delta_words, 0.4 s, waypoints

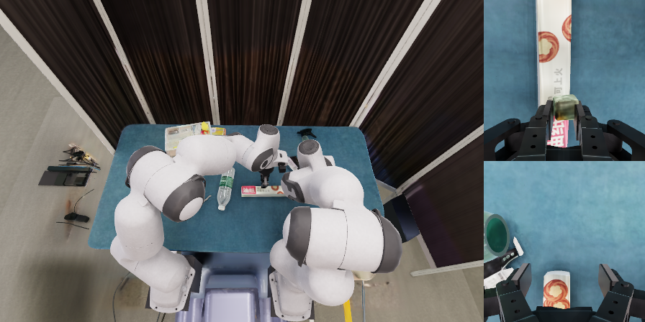R 320 1048 466, 29 96 1, 2 1 -100, 64. L 99 1072 478, 0 98 -21, 1 -21 -98, 19. Camera 1187, 0 87 48, 100 0 0

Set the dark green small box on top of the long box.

R right 0 open 1 L left 4 down 23 away 3 tipaway 0 close 19
